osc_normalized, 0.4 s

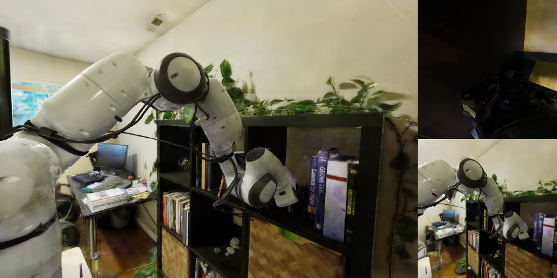R 746 -279 23, 70 -29 -65, 60 -26 76, 0. Camera 12 -453 327, 72 69 -7, 69 -72 2

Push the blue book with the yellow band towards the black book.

[0.004, 0.108, 0.008, 0.015, -0.003, 0.031, 0.99]
